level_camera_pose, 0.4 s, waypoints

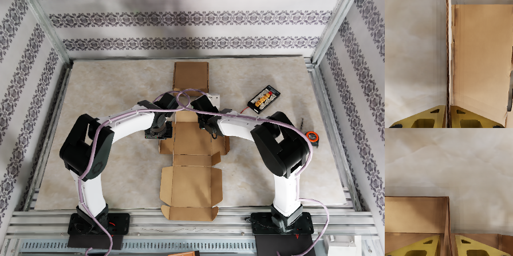R 60 916 575, 4 78 63, 100 -3 -2, 8. L -140 924 507, -6 97 26, 100 7 -3, 1. Camera 966, -1 87 50, 100 2 0
R515729394504578563600497498008 L465731377494597526600507497001

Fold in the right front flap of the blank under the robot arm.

R515728394504596529600497497008 L465731377494597526600507497000
